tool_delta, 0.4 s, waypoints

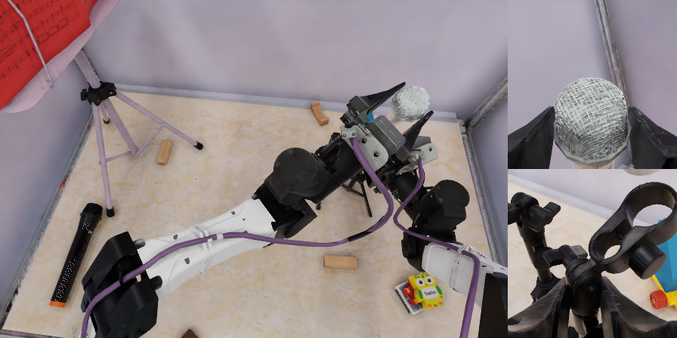R 257 622 389, -45 -3 89, 89 0 45, 21. L 227 360 314, 72 -55 42, 62 24 -75, 51. Camera 797, 0 87 49, 100 0 0

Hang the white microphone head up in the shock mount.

R496497499501498500482 L506503501500503500482
